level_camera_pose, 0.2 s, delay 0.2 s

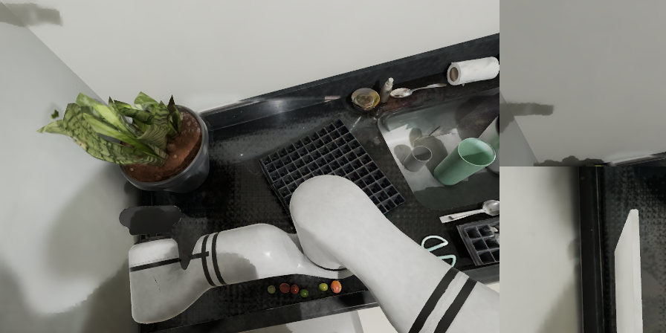R -316 602 48, -46 89 7, 88 44 14, 7. L -322 115 325, -5 77 63, 100 3 3, 62. Camera 718, -15 89 43, 99 17 0
R421650262454589507588544514007 L420529331495577563600503503062

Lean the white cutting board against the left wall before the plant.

R418652262455589508589543515000
